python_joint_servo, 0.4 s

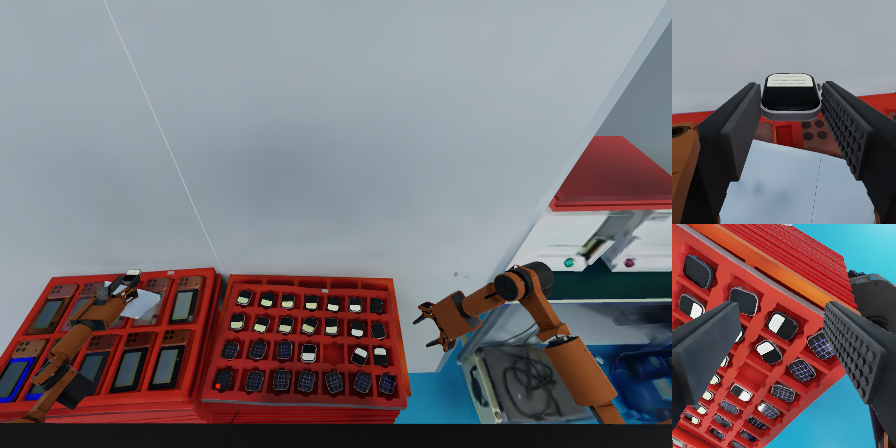R joints 122 -70 -114 -84 40 91 84, 431 -229 121, 18 25 -95, -85 -44 -28, 54. L joints -82 -75 84 -70 43 -8 -53, 590 619 124, 93 7 -37, 5 -100 -8, 40. Torso joints 390. Base. Camera 55 1 926, 69 0 -72, 0 -100 0
right.servo_j([2.137, -1.223, -1.997, -1.464, 0.698, 1.594, 1.473])
right.gripper.move(0.054)
left.servo_j([-1.439, -1.308, 1.465, -1.214, 0.758, -0.139, -0.925])
left.gripper.move(0.040)
torso.move(0.390)
base.move(0.000, 0.000, 0.000)

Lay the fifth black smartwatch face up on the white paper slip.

right.gripper.move(0.055)
left.servo_j([-1.435, -1.311, 1.297, -1.129, 0.839, -0.243, -1.074])
left.gripper.move(0.029)
